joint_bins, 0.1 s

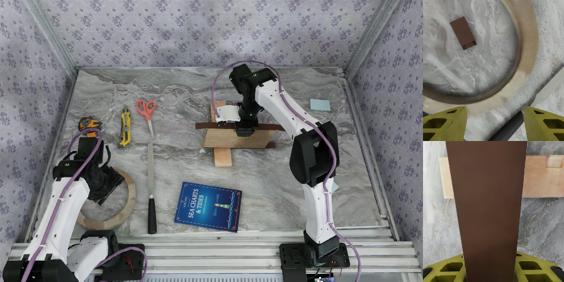R joints 25 123 113 -76 -7 -66, 377 -97 126, 0 13 -99, 100 5 0, 22. L joints 0 57 42 -62 1 -48, 181 305 109, 21 -1 -98, 74 -65 17, 44. Camera -144 3 971, 49 0 -87, 0 -100 0

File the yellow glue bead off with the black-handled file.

128 128 128 128 128 128 0 109 119 123 129 118 121 122
